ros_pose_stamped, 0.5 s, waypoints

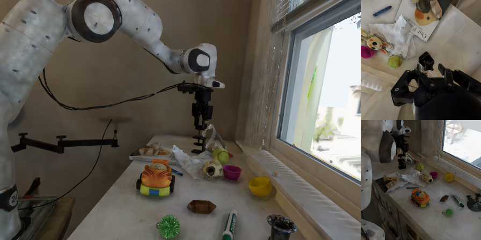R 635 284 121, 0 0 -100, -19 98 -1, 65. Camera 329 -562 266, 24 96 -14, 97 -23 8
pose: {position: {x: 0.6347, y: 0.2842, z: 0.1211}, orientation: {x: -0.094, y: 0.996, z: -0.002, w: 0.001}}
gripper: {position: 0.0649}

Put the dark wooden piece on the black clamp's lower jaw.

pose: {position: {x: 0.6226, y: 0.2337, z: 0.1658}, orientation: {x: -0.075, y: 0.997, z: -0.006, w: -0.025}}
